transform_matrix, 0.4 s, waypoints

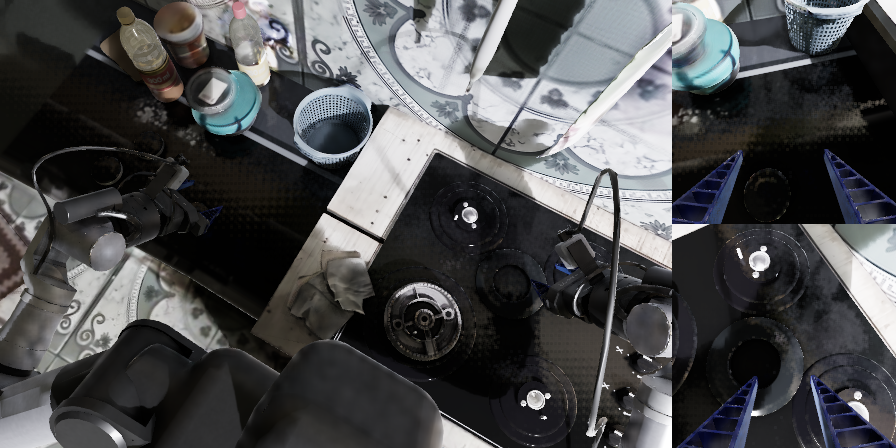R 472 -235 75, 30 47 -83, 87 -49 4, 54. L 303 418 16, 73 -16 -67, -22 -98 0, 82. Camera 115 3 959, 27 15 -95, 50 -87 0
right matrix: 0.393 0.869 0.300 0.472 0.735 -0.493 0.466 -0.235 0.553 0.037 -0.833 0.075; gripper: 0.054
left matrix: 0.652 -0.217 0.727 0.303 -0.144 -0.976 -0.162 0.418 0.744 0.001 -0.668 0.016; gripper: 0.082

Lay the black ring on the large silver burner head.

right matrix: 0.321 0.929 0.186 0.477 0.806 -0.371 0.462 -0.217 0.498 0.002 -0.867 0.055; gripper: 0.053
left matrix: 0.754 -0.185 0.631 0.253 -0.144 -0.983 -0.115 0.457 0.641 -0.004 -0.768 -0.042
